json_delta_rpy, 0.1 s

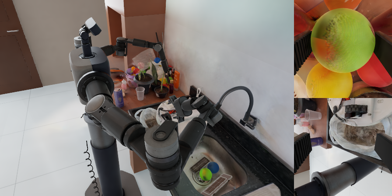R 362 -293 268, 10 73 -68, 9 -68 -72, 73. L 696 350 50, 25 -21 -95, -56 -83 4, 67. Camera -67 -994 902, 31 77 -56, 93 -37 0

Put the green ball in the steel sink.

{"right": {"grip": 1.00}, "left": {"position": {"x": -6.0, "y": -4.7, "z": 23.0}, "rotation": {"roll": -3.7, "pitch": 1.7, "yaw": 2.9}, "grip": 0.83}}
